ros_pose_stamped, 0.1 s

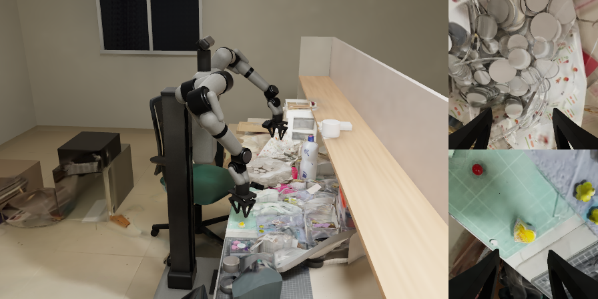R 224 -331 63, 0 0 -100, 76 -65 0, 45. L 370 395 149, 1 1 -100, -77 64 0, 57. Base. Camera 305 -1765 856, -10 93 -34, 99 11 0
right_pose: {position: {x: 0.2243, y: -0.3315, z: 0.0629}, orientation: {x: 0.909, y: 0.416, z: 0.001, w: 0.002}}
right_gripper: {position: 0.0447}
left_pose: {position: {x: 0.3705, y: 0.3951, z: 0.1489}, orientation: {x: -0.425, y: 0.905, z: 0.001, w: 0.004}}
left_gripper: {position: 0.0567}
base: {forward: 0.0000, left: 0.0000, turn_left: 0.000}

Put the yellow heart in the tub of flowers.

right_pose: {position: {x: 0.2265, y: -0.3299, z: 0.0571}, orientation: {x: 0.911, y: 0.413, z: 0.002, w: 0.000}}
right_gripper: {position: 0.0461}
left_pose: {position: {x: 0.3707, y: 0.3951, z: 0.1488}, orientation: {x: -0.425, y: 0.905, z: 0.002, w: 0.004}}
left_gripper: {position: 0.0579}
